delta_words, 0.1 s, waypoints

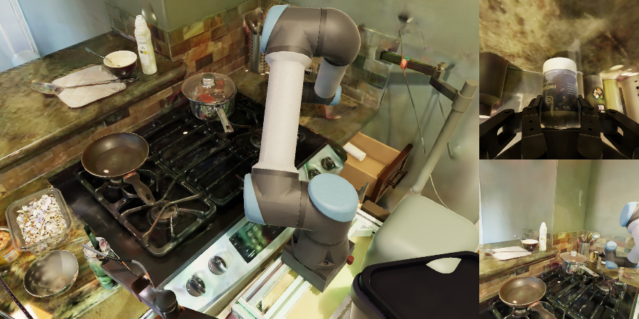R 246 766 1335, 27 58 77, -95 0 33, 40. Camera 1052, 0 69 72, 100 0 0

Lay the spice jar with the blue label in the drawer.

R left 4 up 17 near 19 cw 9 close 9
